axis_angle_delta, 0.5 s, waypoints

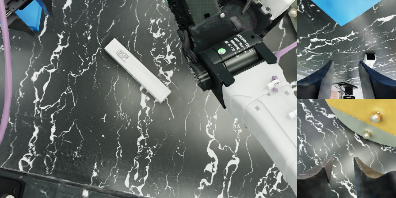R 417 -131 141, 76 -49 -42, -55 -83 -2, 37. L 330 237 84, -10 -10 -99, 84 -54 -3, 40. Camera 143 -9 767, 13 3 -99, 22 -98 0

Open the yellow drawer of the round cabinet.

right position: 0.7 -2.3 -0.1; rotation: -0.38 -0.18 -0.91 9.2; gripper: 3.6
left position: 0.2 0.0 -0.2; rotation: -0.62 0.66 -0.42 0.3; gripper: 4.2
